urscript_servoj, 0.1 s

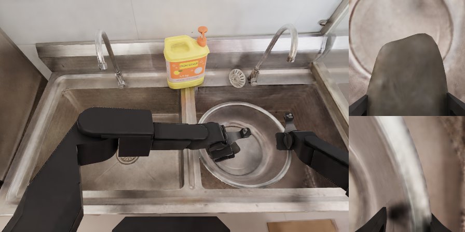R joints -57 62 93 -79 -85 -26 37, 448 -480 96, 33 -18 -93, -6 -98 17, 34. L joints 72 7 -105 72 75 6 -50, 403 -211 167, 13 -38 -92, -98 -19 -6, 69. Camera 154 -41 836, 50 1 -87, -1 -100 -2
servoj([-0.9950, 1.0804, 1.6196, -1.3875, -1.4802, -0.4515, 0.6495]) # right
rq_move(167) # right
servoj([1.2623, 0.1261, -1.8384, 1.2598, 1.3053, 0.1029, -0.8652]) # left
rq_move(78) # left

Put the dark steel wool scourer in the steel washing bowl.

servoj([-0.9923, 1.0810, 1.6164, -1.3953, -1.4830, -0.4407, 0.6396]) # right
rq_move(181) # right
servoj([1.2300, 0.1458, -1.8595, 1.2082, 1.2841, 0.0816, -0.8263]) # left
rq_move(87) # left
